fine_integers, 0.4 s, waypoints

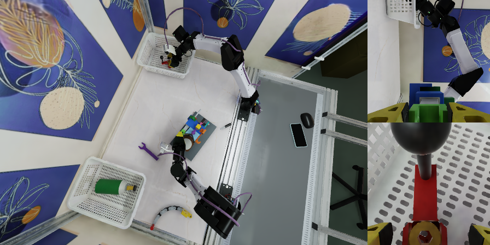R 583 -439 57, 63 32 -71, 45 -89 0, 54. L 345 24 153, 24 -97 0, 3 1 100, 28. Camera 293 115 847, 8 -22 -97, -95 -31 -1
58266,-43884,5742,-26775,-6421,-11014,5403,34496,2441,15279,15560,2149,1633,2826

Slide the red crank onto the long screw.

58335,-43938,5779,-26807,-6402,-11040,4983,34495,2441,15279,15560,2148,1633,0
